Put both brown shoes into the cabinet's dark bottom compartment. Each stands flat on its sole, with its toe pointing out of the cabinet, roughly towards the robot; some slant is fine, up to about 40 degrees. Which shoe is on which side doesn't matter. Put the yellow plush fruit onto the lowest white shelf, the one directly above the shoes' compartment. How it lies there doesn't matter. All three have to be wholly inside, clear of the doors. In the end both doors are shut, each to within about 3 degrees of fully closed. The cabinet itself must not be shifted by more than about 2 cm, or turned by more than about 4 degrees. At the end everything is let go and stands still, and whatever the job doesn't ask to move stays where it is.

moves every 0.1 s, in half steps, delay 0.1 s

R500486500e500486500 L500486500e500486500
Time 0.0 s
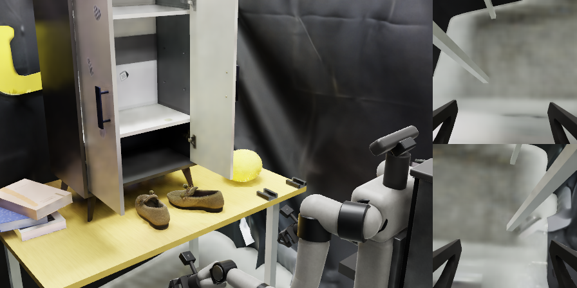C520 R572769708458564565572480566089e644718613 L467768615439563547573523564089e555718534

R500470500e500472500 L497464506e499472501
R500460500e500462500 L497452506e499460501
R500456500e500458500 L499452504e500458500
R500456500e500456500 L499452501e500456500
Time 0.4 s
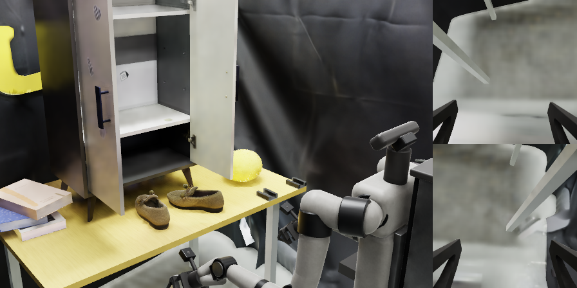C520 R572764708458564565572480566089e644714613 L467763615439563547573523564089e555714534

R500456500e500456500 L499452501e500456500
R500454500e500456500 L497452503e499456501
R500456500e500458500 L497452503e499456501
R500456500e500458500 L499452504e500458500
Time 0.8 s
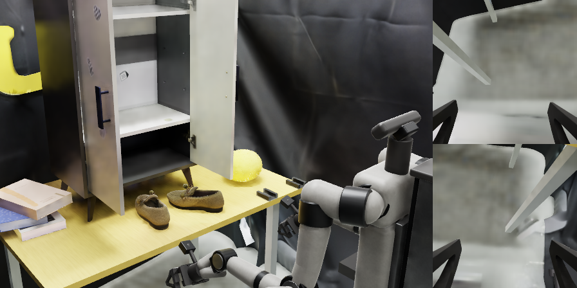C520 R572757708458564565572480566089e644707613 L467756615439563547573523564089e555707534

R500456500e500458500 L500452503e500458500
R500456500e500458500 L500452503e500456500
R500456500e500456500 L497452503e499456501
R500456500e500456500 L497450503e499456501
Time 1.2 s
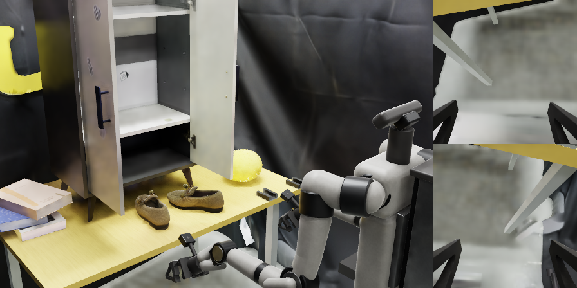C520 R572751708458564565572480566089e644701613 L467750615439563547573523564089e555701534

R500456500e500458500 L499452504e499456501
R500456500e500458500 L499452504e499456501
R500456500e500458500 L499452504e501456501
R500456500e500458500 L500452503e501456501
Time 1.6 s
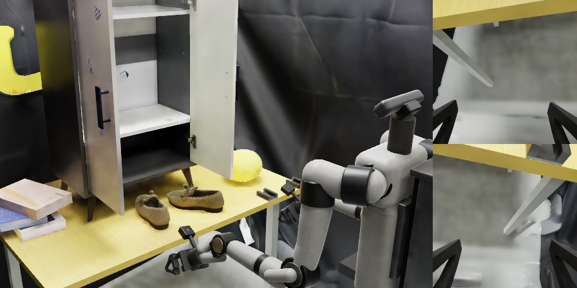C520 R572743708458564565572480566089e644693613 L467742615439563547573523564089e555693534

R500456500e500458500 L500452503e500456500
R500456500e500458500 L499452504e499456501
R500456500e500458500 L497452503e499456501
R499456499e500458500 L499452504e499456501
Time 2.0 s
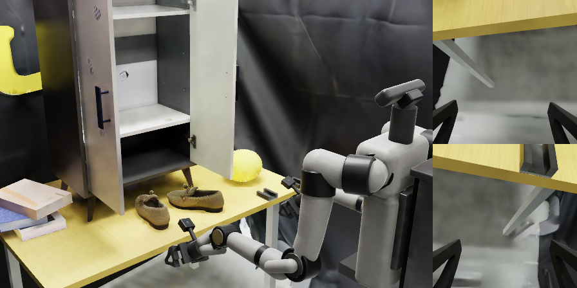C520 R572736708458564565572480566089e644686613 L467735615439563547573523564089e555686534

R500456500e500458500 L499452504e500456503
R500456500e500456500 L499452504e500456503
R500458500e500456500 L499452504e500456500
R500456500e500458500 L500452503e500456500
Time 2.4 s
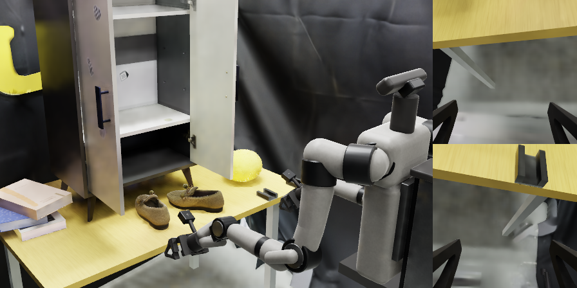C520 R572729708458564565572480566089e644679613 L467728615439563547573523564089e555679534

R500456500e500458500 L500452503e500458500
R500458500e500460500 L499454504e500458503
R500474500e500472500 L499468504e499472501
R500486500e500486500 L499482504e499486501
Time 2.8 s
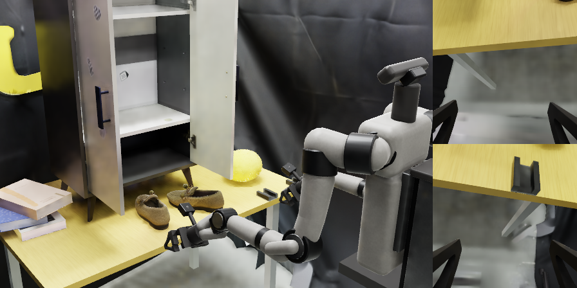C520 R572723708458564565572480566089e644673613 L467722615439563547573523564089e555673534

R500494500e500496500 L499490504e500494503
Re500498500 L500492503e501498501
Re500498500 L500494503e500498500
L499494504
L497494503
L500496503
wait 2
R512494481500492506500 L515496489506508500500
R523488465501482511500 L531492477511516499500
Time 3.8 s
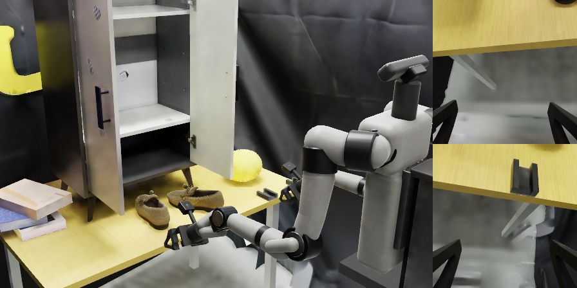C520 R572720708456562565571480567089e648673612 L468720615439562550574522564089e556672530

R541496445499474516500 L543492461514522499500
R555504439499474516500 L548502446514524496500
R540506452499480510500 L533504460508516497500
R533500451498480511500 L536498465510518498500
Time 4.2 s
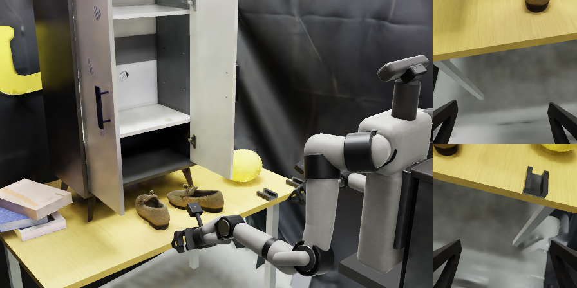C520 R579719699441557557562487577089e661674606 L475718609447557563582515555089e559674518

R534484447500474518500 L546488466517524499500
R533488460502480513500 L531490466510518501500
R535506448499480510500 L540506461508518497500
R533490439500472518500 L550492462515524498500
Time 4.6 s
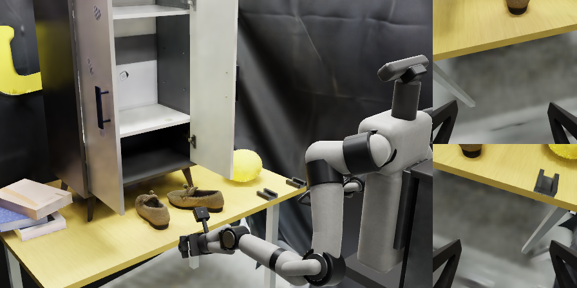C520 R584716689425548546549494587089e674673599 L484716603459550576590508543089e564673506

R536492457501480511500 L533494466510518501500
R533498451498480511500 L541502467510518498500
R529484437498472520500 L549488463515524498500
R534494456501480511500 L535494464510518498500
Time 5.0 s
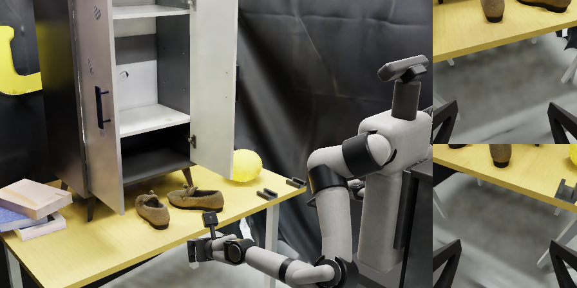C520 R592713680414538533535497594089e682670593 L491713595471541586595505530089e570671497

R531500450499480510500 L541500467510518498500
R533488441500474518500 L548488465515524498500
R536494457499480513500 L533496466510518498500
R534502453498480511500 L539498468510520498500
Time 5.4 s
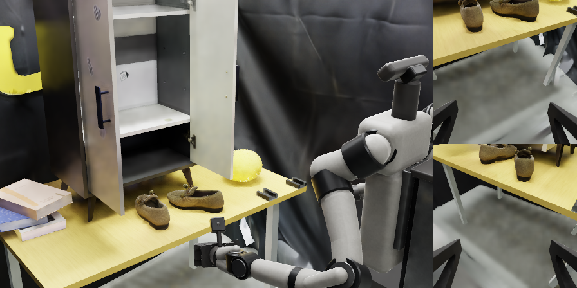C520 R598711671406529520521499598089e688668588 L499712589484534593599502517089e574669490

R538488443501474517500 L546490461514524499500
R536496457501482511500 L535498464510516498500
R536500454498480511500 L540502464511518497500
R537488450499476516500 L545490462514522499500
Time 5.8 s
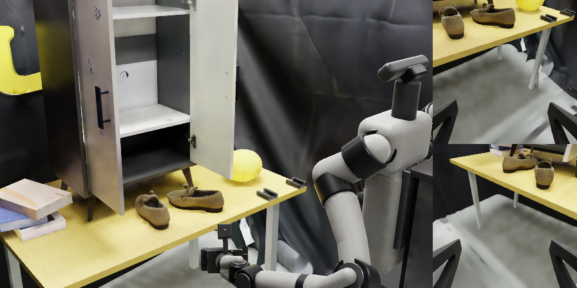C520 R603708661402518504504500600089e691666585 L508709584499524597600499502089e577667486

R533494463499482510500 L532496464508516500500
R524498470499488507500 L531496471508516500500
R518496476500490506500e495504485 L527492473510516501500
R517498481500492506500e492506485 L524496473508512500500e516502501
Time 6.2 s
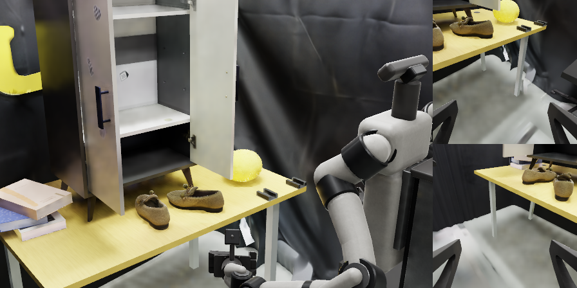C520 R608707654401512493493500600089e692666583 L514708577510516598599500490089e579666484

R513498485500494506500 L521498479507510498500e516504503
R511498488 L513496485504506498500
R505498494 L509496487503506500500
R504500496 L512494487504506501500
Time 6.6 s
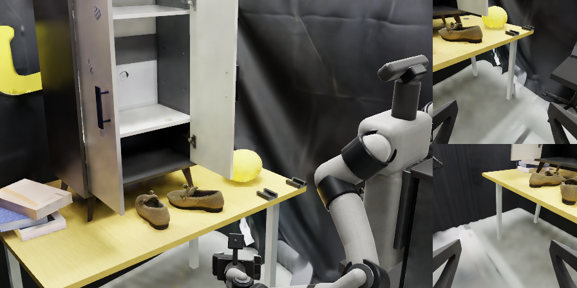C520 R610706653401510490490500600089e691666582 L517707575516513598599499484089e581667484

R503498497e490508491 L512498487504506501500
R504498498e487508488 L510500485503506500500
L512498487503506500500e515506508
L509498490e516508509
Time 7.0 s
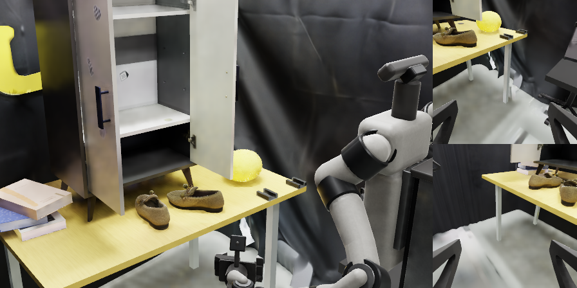C520 R610706652401508491491499600089e690667580 L520706572521509597598500479089e582667484

L503500494
L503502497
hold
L501502496
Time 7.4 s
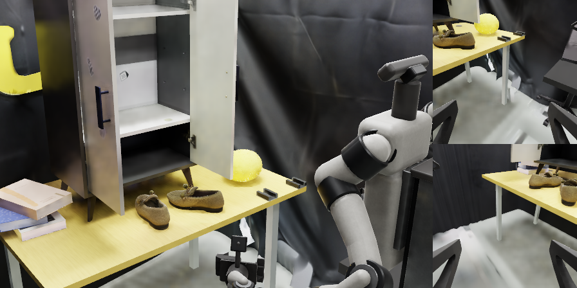C520 R610706652401508491490499600089e690667580 L520706572521508598598500479089e583667485

hold
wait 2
B505501500
B509503500
B514505499
